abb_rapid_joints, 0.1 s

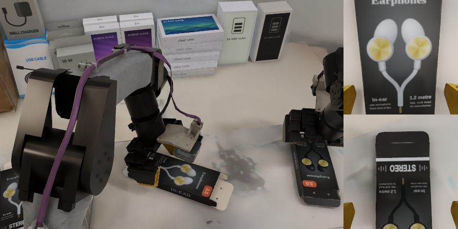R joints -19 84 47 -29 3 3, 301 -342 72, 37 -19 -91, -39 -92 4, 92. L joints -30 133 108 -75 18 100, 333 -13 44, -29 -19 -94, -77 63 11, 88. Camera -77 76 620, 68 -18 -71, -25 -97 0
T_ROB_R: MoveAbsJ [-18.8,83.5,47.3,-29.5,3.5,2.9], vmax, fine, tool0;
T_ROB_R: g_MoveTo 92.4;
T_ROB_L: MoveAbsJ [-29.5,132.5,108.5,-75.3,17.7,100.2], vmax, fine, tool0;
T_ROB_L: g_MoveTo 88.3;

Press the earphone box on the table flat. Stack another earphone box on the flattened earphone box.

T_ROB_R: MoveAbsJ [-19.1,87.5,42.1,-21.0,3.1,2.6], vmax, fine, tool0;
T_ROB_R: g_MoveTo 92.7;
T_ROB_L: MoveAbsJ [-30.2,130.7,111.1,-77.5,16.6,99.5], vmax, fine, tool0;
T_ROB_L: g_MoveTo 89.0;
